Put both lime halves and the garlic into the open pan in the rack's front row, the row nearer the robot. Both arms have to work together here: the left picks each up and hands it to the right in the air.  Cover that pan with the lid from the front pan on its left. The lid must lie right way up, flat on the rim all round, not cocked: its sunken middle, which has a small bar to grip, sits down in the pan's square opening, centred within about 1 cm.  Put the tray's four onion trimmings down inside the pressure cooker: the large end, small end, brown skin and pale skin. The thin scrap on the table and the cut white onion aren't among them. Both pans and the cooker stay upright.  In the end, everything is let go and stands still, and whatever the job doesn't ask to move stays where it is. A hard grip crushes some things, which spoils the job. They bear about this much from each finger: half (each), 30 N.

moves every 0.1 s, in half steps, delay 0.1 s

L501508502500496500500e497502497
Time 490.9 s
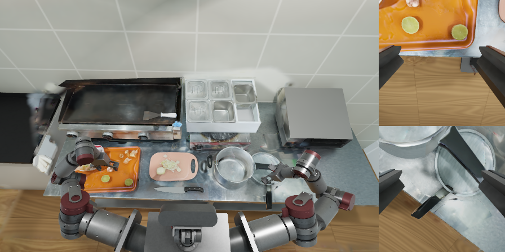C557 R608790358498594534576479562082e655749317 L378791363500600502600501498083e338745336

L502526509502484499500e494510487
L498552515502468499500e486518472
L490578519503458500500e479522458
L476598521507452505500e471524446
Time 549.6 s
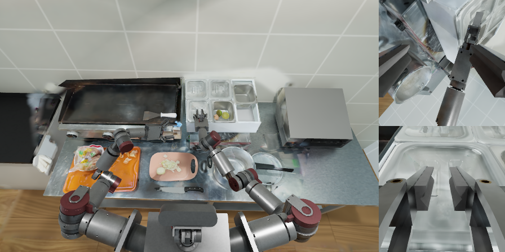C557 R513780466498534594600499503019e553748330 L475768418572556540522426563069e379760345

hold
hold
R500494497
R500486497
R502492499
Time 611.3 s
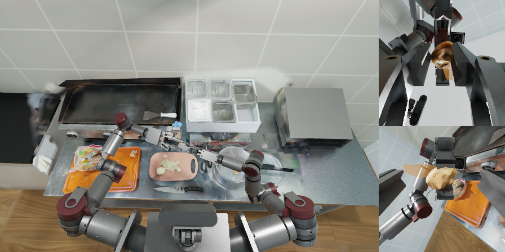C557 R483731374413519546539582542080e580774322 L486732371587482454530446578023e386750354

hold
R500500500500500500460
R500500500500500500460
R500500500500500500460
R500500500500500500460
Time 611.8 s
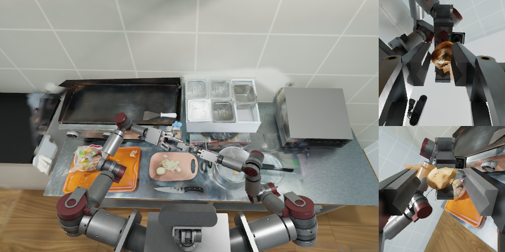C557 R483731374413519545539582542037e580774322 L486732371587482454530446578023e386750354

R500500500500500500463
R500500500500500500470
R500500500500500500470
R500500500500500500470 L500500500500500500538
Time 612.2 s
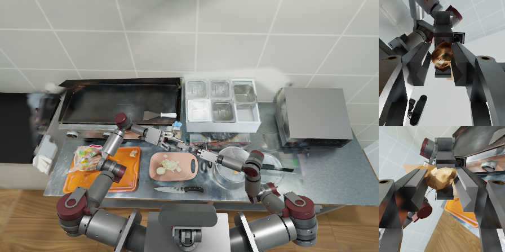C557 R483731374413519546539582542031e580774322 L486732371587482454530445578023e386750354

R500500500 L500500500500500500538
L499500498500500500529
L500500500500500500510
hold
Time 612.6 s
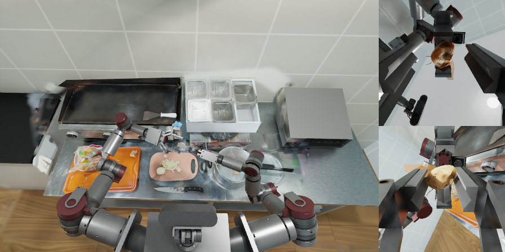C557 R483731374413519546539582542031e580774322 L486732371587482454530445578060e386750354

hold
hold
hold
R511526509501502492490e510502502
R542592535496502471490e535502512
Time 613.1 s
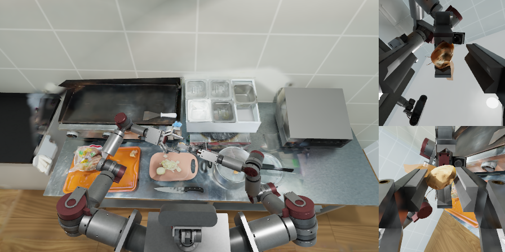C557 R483732374413519546540581543031e583774323 L486732371587481454530446578060e386750354

R594672564491502447490e569498524
R659726576483500429490e600494532
R720738562475498420490e621484532
R763714533468496424490e629476528
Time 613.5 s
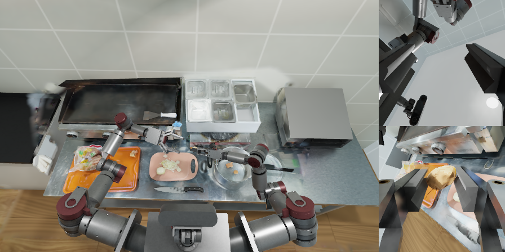C557 R512775386432562539574557537031e598773327 L486732371587481454530446578060e386750354

R776670500463492434490e626470517
R754618471464492449490e613466507
R701568462471496464490e589470502
R625532470482498479490e555478499
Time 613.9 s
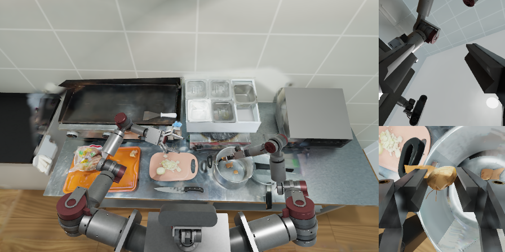C557 R562802383460590518589533532031e618768330 L486732371587481454530446578060e386750354

R552510489491500492490e523490501
R513502499
hold
hold
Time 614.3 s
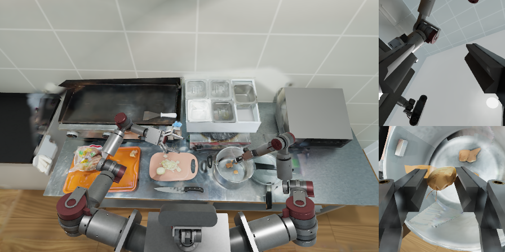C557 R568804381463592514590531530031e623766330 L486732371587481454530446578060e386750354

hold
R491516502e493504498
R473564508493500495490e475516496
R456624507485498489490e452526494
R451668495483494480490e437532489
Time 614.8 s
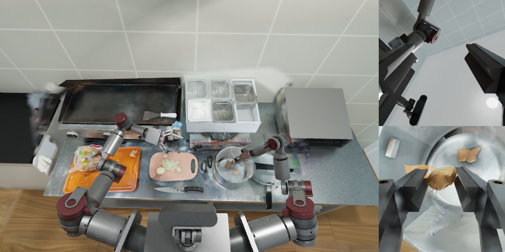C557 R564816383467594509591529529031e619769329 L486732371587481454530446578060e386750354

R462680481485492476490e434532486
R476658473489488475490e443528484
R489604475494490481490e461518489
R492542488499496493490e483508493
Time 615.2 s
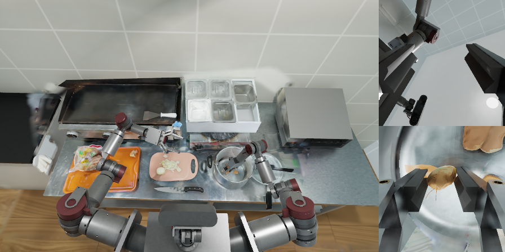C557 R560848379483599500593516534031e609774327 L486732371587481454530446578060e386750354

R497508497
hold
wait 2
R499500498500500500514
R500500500500500500514
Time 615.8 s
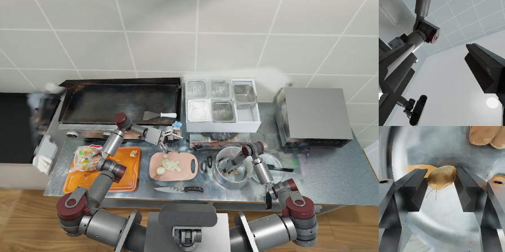C557 R559849379483599500593516534031e608774326 L486732371587481454530446578060e386750354

R500500500500500500512
hold
R507452499
R514404501498500501500
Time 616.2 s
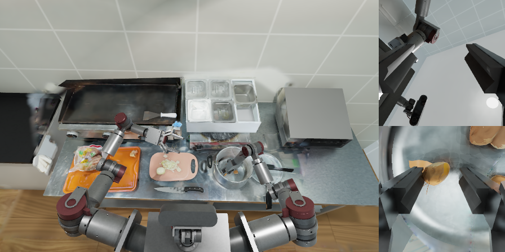C557 R559845377483599499592516535042e609773327 L486732371587481454530446578060e386750354

R521384508504502507500
R523384511509504513500
R528388510512506516500
R528388510512508519500
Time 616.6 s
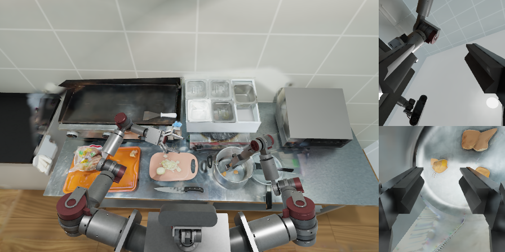C557 R563821380475597505592522533042e614769330 L486732371587481454530446578060e386750354

R529388509513508521538
R529388509513508521538
R519436507506504510527
R508482503501502502508
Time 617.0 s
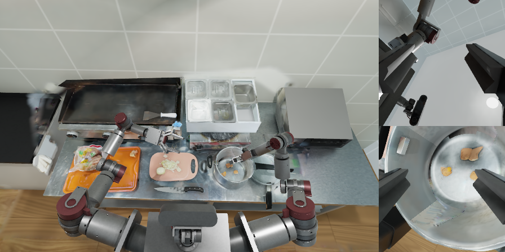C557 R568801381463592514590531531080e620766331 L486732371587481454530446578060e386750354

hold
hold
hold
L500512503503498503500e493506498
L499548511510492515500e482504497
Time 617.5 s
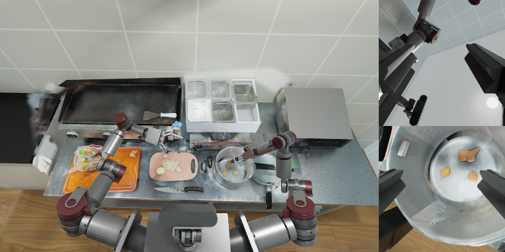C557 R569801381463592513590531530080e621765332 L486732371587482454530445578060e385750354

L493598525522488528500e468502496
L477648544534484542500e455498497
L454682559545482554500e445498495
L420710576554482562500e433498490
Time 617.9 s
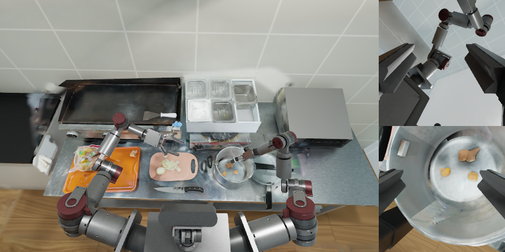C557 R569801381463592513590531530080e621765332 L483760379591518463539437567060e378749353

L382724590562486568500e426496485
L344722595565490574500e423492482
L312704596566498575500e419490478
L290678588565510574500e424486477
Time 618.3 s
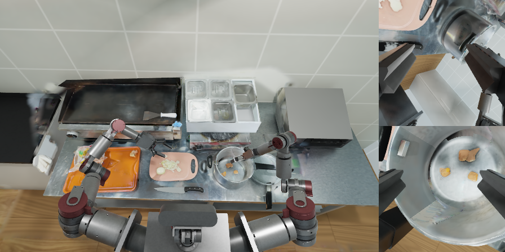C557 R569801381463592513590531530080e621765332 L453805398569572491569439539060e363748350

L285646577561520572500e427484474
L296614559555526566500e432484472
L317586541547532560500e437484470
L344566522536536553500e447484472
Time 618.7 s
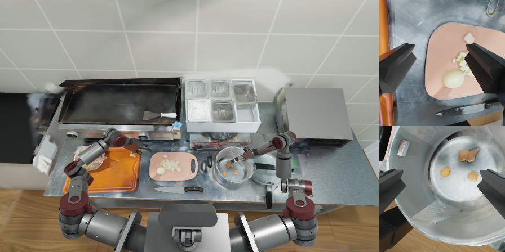C557 R569801381463592513590531530080e621765332 L413830411528594518596471503060e350745345

L376550510527536543500e455484476
L406536500521530533500e462486478
L434524494514524525500e471490483
L461516495508514515500e484494490
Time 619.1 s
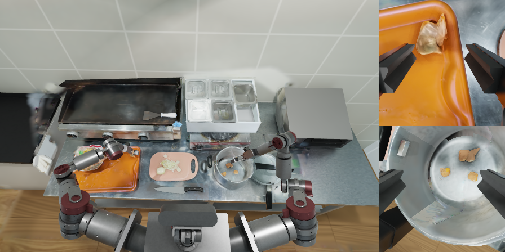C557 R569801381463592513590531530080e621765332 L393838412509595529597498478060e342742340

L485506498501504504500e493496495
L496502498
hold
hold
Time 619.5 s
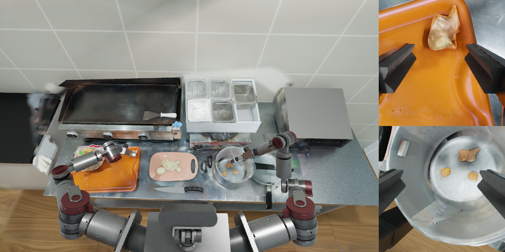C557 R569801381463592513590531530080e621765332 L391839411508595529597500476060e341742340

hold
L500510503
L501522507
L502526509
L504528507
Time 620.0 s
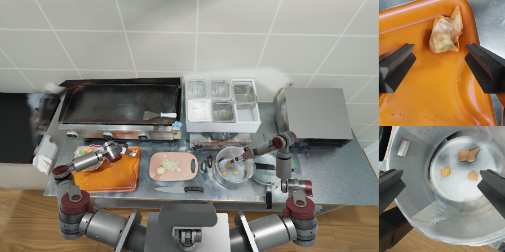C557 R569801381463592513590531530080e621765332 L390842413508595529597500476060e342743340

L502528506
L502528506501502502500
L502528506
L502528506
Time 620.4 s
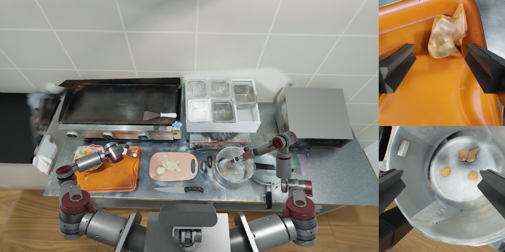C557 R569801381463592513590531530080e621765332 L391848414507595530597500476060e344745340

L503516503500500500493
L503504500500500500493
L502500499500500500486
L500500500500500500486
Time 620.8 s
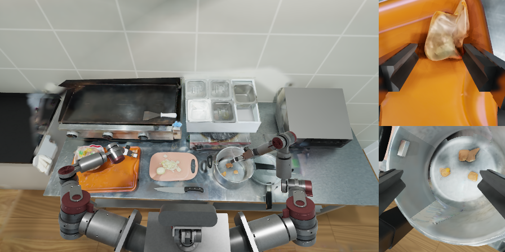C557 R569801381463592513590531530080e621765332 L391850415507595530597501476051e346746341

L500500500500500500486
L500500500500500500486
L499474496500500500486
L498446491500500500486
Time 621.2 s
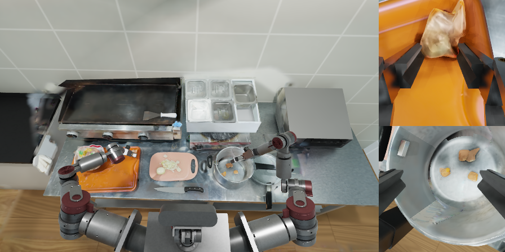C557 R569801381463592513590531530080e621765332 L392849413507595529597500475040e345745341

L493434492500500500493
L495432494502500499493
L496460498502500499493
L496488501
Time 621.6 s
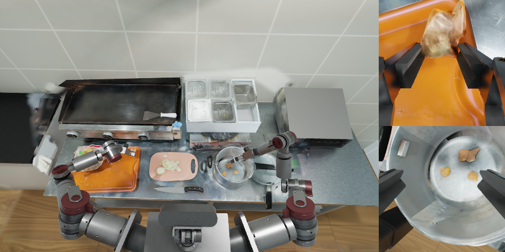C557 R569801381463592513590531530080e621766332 L391837412508595530597500475040e341741340

hold
hold
R480496504505500503500e492506497
R421482516515500514500e469518492
R346456521525502529500e437534486
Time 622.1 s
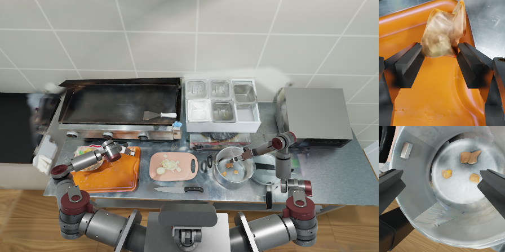C557 R562799383460590518589533531080e617768330 L391837412508595530597500475040e341741340

R285416510532504546500e410544473
R256368488536506562500e392548459
R257320460531506574500e386544449
R290288437525504580500e386534443
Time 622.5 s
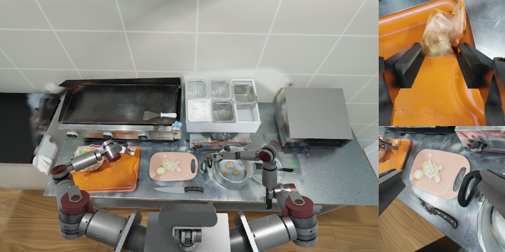C557 R515773382430559540571560537080e599775324 L391837412508595530597500475040e341741340

R345282426519504576500e399524442
R402312431510502563500e421514450
R451380453506500540500e450506467
R482452479503500516500e478502484
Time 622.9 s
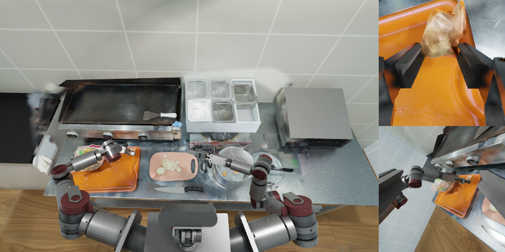C557 R493736370413520545540581543080e584779315 L391837412508595530597500475040e341741340

R496492495
hold
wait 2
L507496502499496498490e505502503
L528488505494486490490e514506509
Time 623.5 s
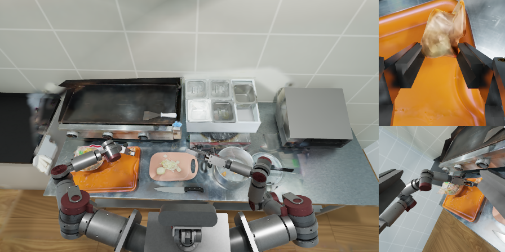C557 R492735369413518546539581543080e582779314 L390837412507595530597500476040e342741340

L562474507486474475490e527510516
L602460504480466462490e538514522
L642444489469462450490e551518527
L679422471457462439490e563520530
